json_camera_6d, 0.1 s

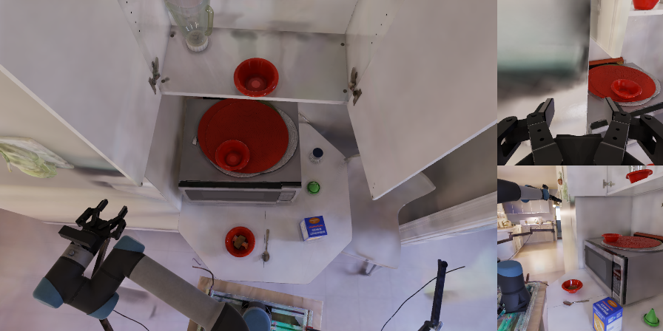R -424 132 962, 30 -71 64, 95 30 -12, 60. Camera 1596, 0 -36 -93
{"arm": {"position": [-0.424, 0.132, 0.962], "rotation": [0.110, -0.641, -0.759, 0.947, 0.299, -0.115], "gripper": 0.060}}

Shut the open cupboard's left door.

{"arm": {"position": [-0.422, 0.107, 0.956], "rotation": [0.109, -0.641, -0.760, 0.947, 0.298, -0.116], "gripper": 0.060}}
